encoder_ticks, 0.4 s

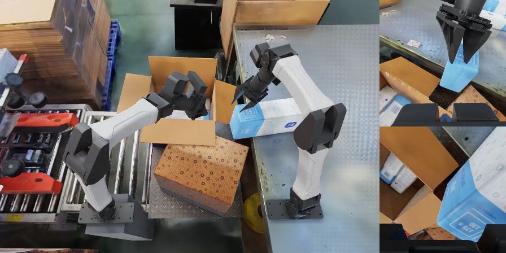R joints 18 120 121 -86 -17 65, 351 -147 501, -2 29 -96, -73 -66 -19, 40. L joints -39 105 81 -12 28 5, 332 -22 481, 26 -82 -52, -89 -41 20, 0. Camera -122 46 1212, 48 -1 -88, -2 -100 0
2248,3417,3419,1069,1858,2786,40,1600,3238,2974,1906,2365,2099,0

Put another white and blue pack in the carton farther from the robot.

2140,3397,3426,1074,1731,2433,27,1587,3365,3104,1966,2591,2119,0
